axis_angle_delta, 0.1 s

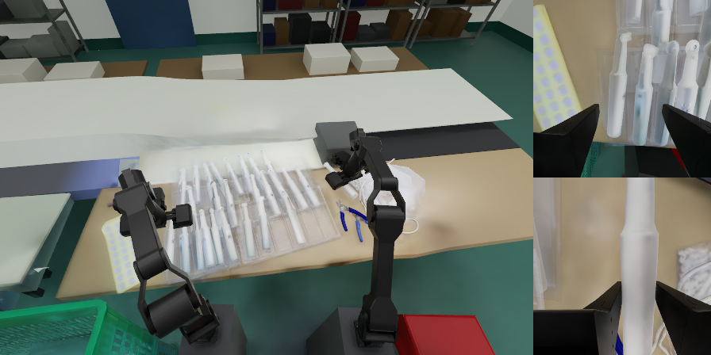R 510 -235 66, 17 7 -98, 51 -86 2, 26. L 247 375 161, 27 8 -96, 23 -97 -2, 61. Camera -117 62 843, 64 1 -77, 2 -100 1

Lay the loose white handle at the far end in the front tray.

right position: -3.6 2.8 3.7; rotation: 0.14 -0.70 -0.70 6.4; gripper: 0.0
left position: -0.9 1.2 -1.1; rotation: -0.51 0.72 0.47 3.1
